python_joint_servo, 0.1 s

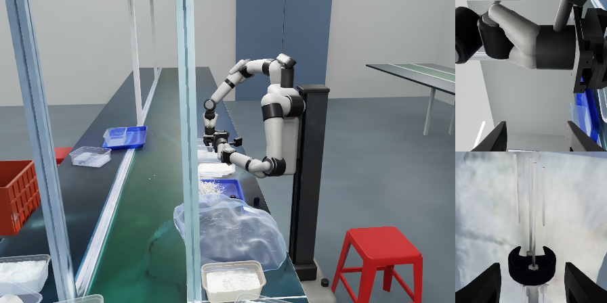R joints -77 61 -103 -83 -56 -41 -20, 323 -343 67, 0 -1 -100, 18 98 -1, 37. L joints -5 31 -55 -118 -76 -23 5, 296 -181 192, 16 -98 9, 3 -8 -100, 35. Camera 449 1797 833, -10 -93 -34, -99 10 0
right.servo_j([-1.348, 1.058, -1.805, -1.453, -0.982, -0.719, -0.349])
right.gripper.move(0.037)
left.servo_j([-0.093, 0.538, -0.952, -2.060, -1.328, -0.402, 0.094])
left.gripper.move(0.035)

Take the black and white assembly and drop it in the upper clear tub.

right.servo_j([-1.351, 1.061, -1.806, -1.456, -0.984, -0.720, -0.348])
right.gripper.move(0.038)
left.servo_j([-0.094, 0.540, -0.951, -2.059, -1.324, -0.406, 0.092])
left.gripper.move(0.036)
